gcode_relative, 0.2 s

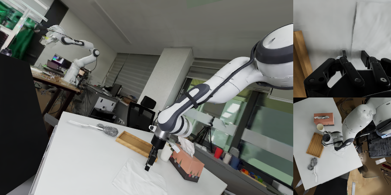R 604 112 5, -2 0 -100, -88 47 2, 40. Camera 151 437 291, 95 -31 8, -32 -84 44

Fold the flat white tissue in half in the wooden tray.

G91 G1 X-1.9 Y-0.6 Z3.3 A0.0 B0.8 C0.0 S39.4
